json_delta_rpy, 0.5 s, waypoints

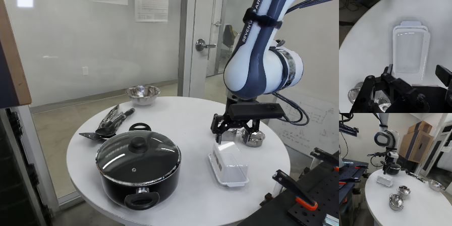R 387 48 118, 2 -1 -100, 49 87 0, 81. Camera 33 541 504, 74 -51 -44, -56 -83 2

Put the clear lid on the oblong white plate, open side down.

{"arm": {"position": {"x": 0.2, "y": 2.7, "z": 46.9}, "rotation": {"roll": 1.1, "pitch": 0.6, "yaw": -0.2}}}
